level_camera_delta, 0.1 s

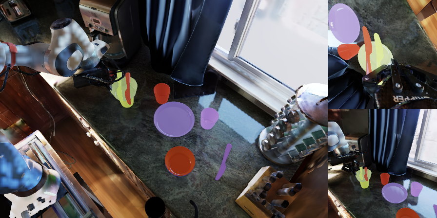R -235 784 600, 23 97 3, -97 24 -11, 2. Camera 921, 0 85 53, 100 0 0

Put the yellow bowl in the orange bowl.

R499497498500500499498
